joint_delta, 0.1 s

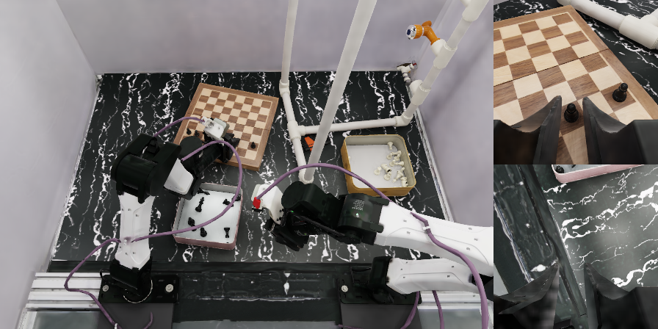R joints 70 61 51 -41 -1 0, 97 -48 167, 21 59 -78, 94 -34 0, 25. L joints -22 124 44 75 18 2, 442 72 56, 77 -63 -8, -64 -77 1, 21. Camera -188 22 969, 51 1 -86, 1 -100 -1

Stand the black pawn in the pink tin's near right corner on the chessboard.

R500500500500500500499 L500470499471500499501
